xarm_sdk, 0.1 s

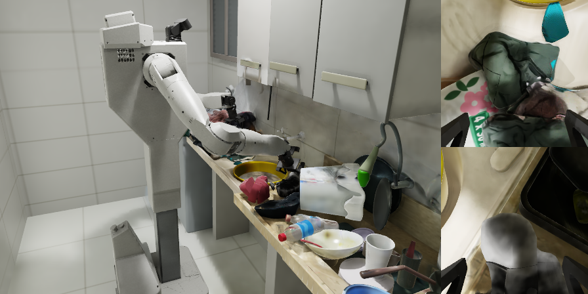R 595 -378 91, 54 20 -82, 50 -86 12, 89. L 553 238 152, 26 0 -97, -96 -13 -26, 89. Base. Head 0 57. Camera -323 -1676 799, 35 87 -34, 93 -37 0
right.set_servo_cartesian([595.3, -377.9, 90.9, 171.7, -34.2, 34.6])
right.set_gripper_position(843)
left.set_servo_cartesian([553.3, 238.3, 151.5, -165.1, -2.1, -82.6])
left.set_gripper_position(842)
base.move(0.0, 0.0, 0.0)
head.move(0.0, 57.5)

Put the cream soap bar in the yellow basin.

right.set_servo_cartesian([596.1, -377.8, 124.8, 168.4, -35.7, 37.3])
right.set_gripper_position(847)
left.set_servo_cartesian([553.3, 238.3, 151.4, -165.1, -2.1, -82.6])
base.move(-0.1, 0.0, 0.0)
